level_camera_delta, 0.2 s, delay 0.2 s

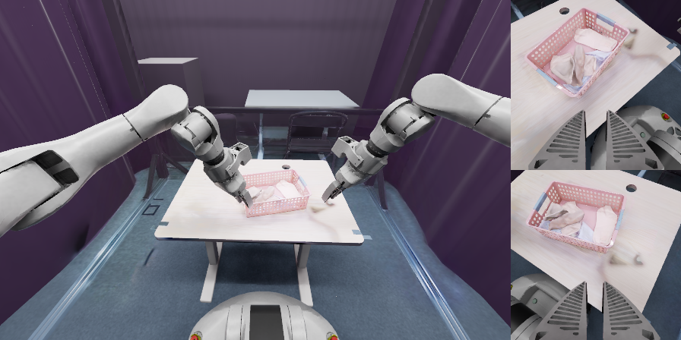R 252 469 544, -23 92 30, 87 6 49, 27. L -38 477 526, 27 91 30, 75 0 -66, 36. Base. Camera 641, 0 55 84, 100 0 0

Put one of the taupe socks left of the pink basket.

R500500500500500500502 L500500500500500500499 B519496500
